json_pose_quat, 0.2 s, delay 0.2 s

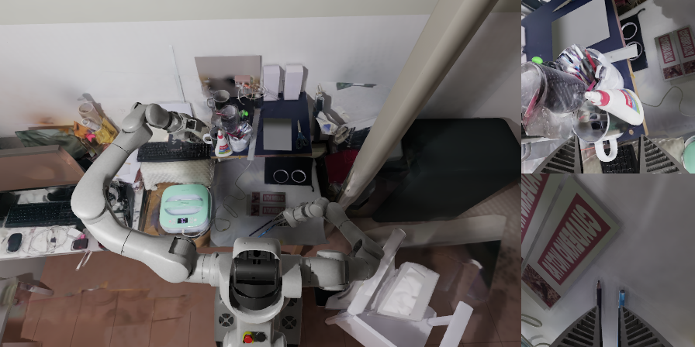R 389 -88 46, 5 58 -81, -69 -57 -45, 17. L 593 261 567, 41 -34 -85, -87 12 -47, 58. Camera -183 -16 1597, 49 1 -87, 3 -100 0
{"right": {"position": [0.389, -0.088, 0.046], "rotation": [0.292, -0.880, 0.363, 0.091], "gripper": 0.017}, "left": {"position": [0.593, 0.261, 0.567], "rotation": [0.055, -0.603, 0.748, -0.272], "gripper": 0.058}}

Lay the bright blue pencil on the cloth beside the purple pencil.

{"right": {"position": [0.381, -0.109, 0.129], "rotation": [0.288, -0.881, 0.364, 0.091], "gripper": 0.051}, "left": {"rotation": [0.056, -0.604, 0.747, -0.272], "gripper": 0.060}}
